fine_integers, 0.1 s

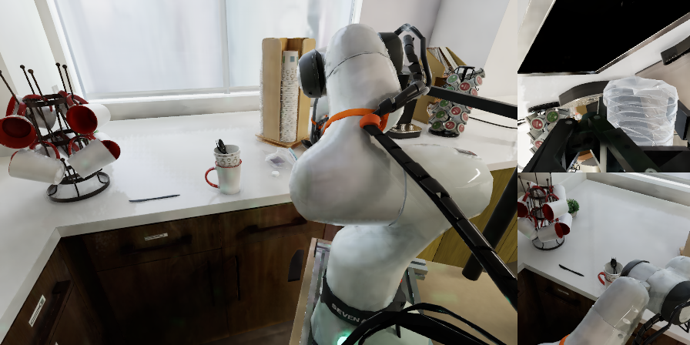R -27 -844 398, -23 -84 -49, 90 -37 22, 61. Camera 65 347 802, 28 -83 -48, -95 -31 0
-2735,-84399,39802,19293,11177,-9251,6079

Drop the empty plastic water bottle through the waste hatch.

-4760,-87450,38483,19102,10903,-9431,2178
